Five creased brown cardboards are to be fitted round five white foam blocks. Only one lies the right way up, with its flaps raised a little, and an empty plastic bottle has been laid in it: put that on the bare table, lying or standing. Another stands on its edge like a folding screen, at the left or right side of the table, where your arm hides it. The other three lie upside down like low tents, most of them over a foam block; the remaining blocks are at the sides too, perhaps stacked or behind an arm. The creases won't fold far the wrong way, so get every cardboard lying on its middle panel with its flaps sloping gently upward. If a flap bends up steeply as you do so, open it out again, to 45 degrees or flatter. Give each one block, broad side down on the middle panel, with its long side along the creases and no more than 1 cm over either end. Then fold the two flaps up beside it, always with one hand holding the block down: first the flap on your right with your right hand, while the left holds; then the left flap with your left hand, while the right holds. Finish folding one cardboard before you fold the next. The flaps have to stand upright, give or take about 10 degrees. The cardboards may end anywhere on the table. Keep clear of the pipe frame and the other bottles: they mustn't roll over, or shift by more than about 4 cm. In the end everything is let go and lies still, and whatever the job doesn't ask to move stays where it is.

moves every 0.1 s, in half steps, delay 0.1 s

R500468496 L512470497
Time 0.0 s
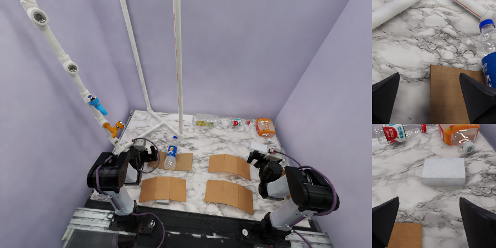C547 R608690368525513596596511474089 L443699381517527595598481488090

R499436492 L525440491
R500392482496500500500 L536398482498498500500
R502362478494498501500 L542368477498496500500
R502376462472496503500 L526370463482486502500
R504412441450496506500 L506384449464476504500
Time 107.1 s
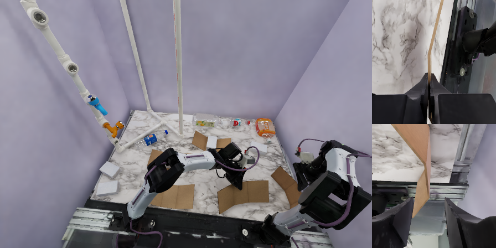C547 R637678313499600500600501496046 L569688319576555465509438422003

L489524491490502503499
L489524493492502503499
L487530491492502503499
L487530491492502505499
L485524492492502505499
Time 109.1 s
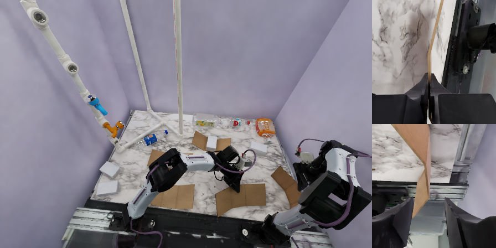C547 R637678313499600500600501496046 L568694317575554462510434426003

hold
R498514498 L502500500502500498514
R498528496 L504502498502500498512
R498546496500498500500 L502514504502500498522
R502554502 L501526510502500498512
R507550507506498495494 L500544522502500498516
R509544509507498493494 L500558532502500498509
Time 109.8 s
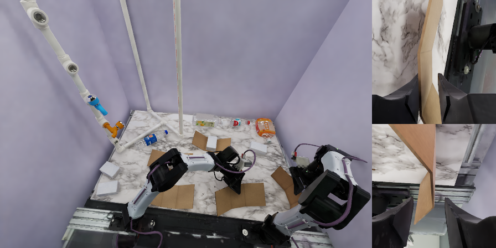C547 R634685311495600497600505496045 L568696318574555462511434426026

R513528513507498493493 L498562536504500496513
R513516513507498493500 L500558536505502493508
R513504513507498493484 L504536536507504491506
R511502511506498495486 L506518536507504489500
R507500507504498496473 L505506544509504491500
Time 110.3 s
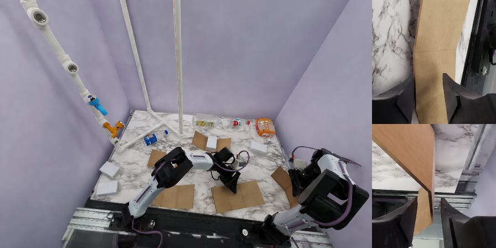C547 R635690311497600498600503496029 L566706323574554460512431428039

R507498507504498496482 L504502554511500495500
R507490507504498498482 L504486558512498499500
R507480505 L503470548508498503500
R504460504 L514456519501496510500
R505440506 L527444491494494517500
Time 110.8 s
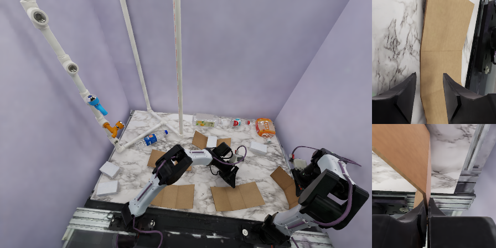C547 R635690311497600499600503496002 L566705330575553460511431428040

R505442506 L528448461483490528500
R502454504 L525458437476486539500
R498472498 L511470416471482547500
R496476496 L498480412470478552500
R500478500 L485482423472474553508
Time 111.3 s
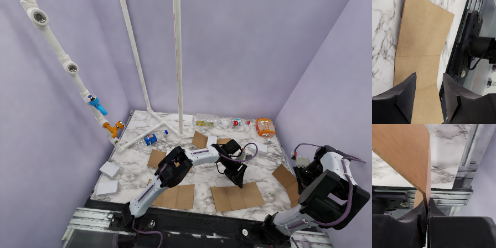C547 R636685312497600499600503496002 L571696323569559458524426437040

R502478502 L479478434476470553508
R502480504 L474470445481468550511
R502484504 L468464447483468550506
R500490502 L462454452487468548508
R500496500 L457444457491468545505
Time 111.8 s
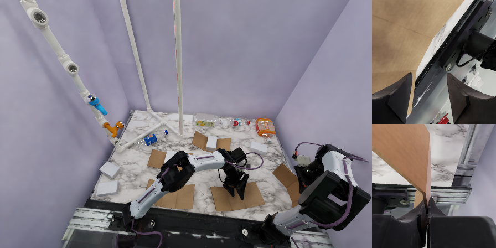C547 R636683312498600499600502497002 L565698311553572454557430457053

L452438465497466543508
L444440470498464540506
L437452477500464540508
L434466481500466540505
L442474488502472536500
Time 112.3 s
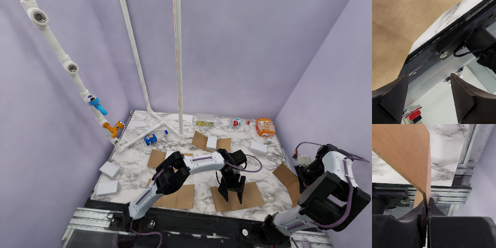C547 R636682312498600500600502497002 L557693305542581458580445474063

L451478493503476530505
L457478495505480524505
L459478496506484519500
L464474498508486515500
L468474502508488513500
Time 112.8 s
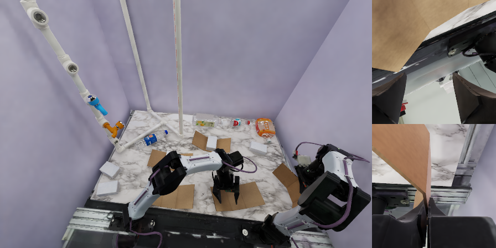C547 R636682312498600500600502497002 L550693304533586461590459485069

L468474502508488513500
L468476502508488513500
L472478499507492509500
L476476499509494507500
L482476500508496503500
